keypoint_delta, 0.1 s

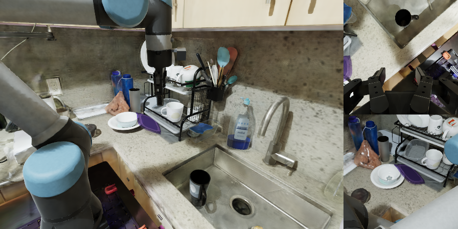R -31 189 541, 3 100 6, -4 6 -100, 53. Camera 700, 1 42 91, 100 -3 0

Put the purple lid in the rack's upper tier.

R465539524526483525510504553
